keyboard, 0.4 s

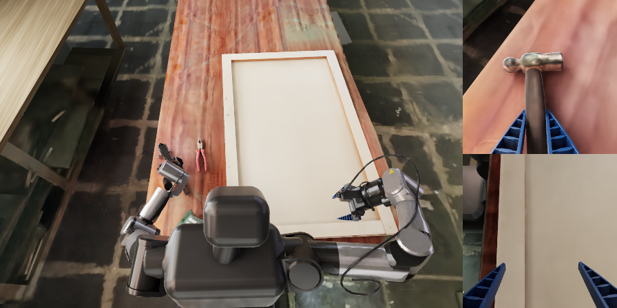R 435 1055 343, -48 88 -2, -4 0 100, 86. L -333 1186 623, -34 73 59, 87 0 49, 20. Camera 1200, -1 87 50, 100 1 0

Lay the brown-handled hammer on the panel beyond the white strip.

R> x1 L> r2 w1 x20
